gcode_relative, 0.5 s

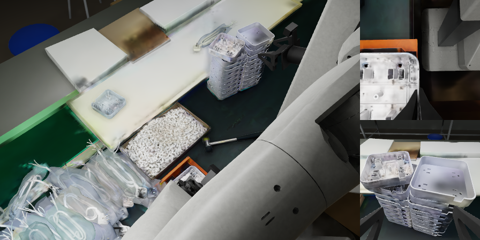R 361 -241 240, 94 1 -35, 1 -100 0, 89. L 200 249 39, 0 -49 -87, -100 1 0, 2. Camera -11 562 980, 41 -40 -82, -70 -71 0

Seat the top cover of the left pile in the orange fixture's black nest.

T2 G91 G1 X2.1 Y-2.9 Z-7.5 A-1.9 B-0.6 C0.5 S0.0
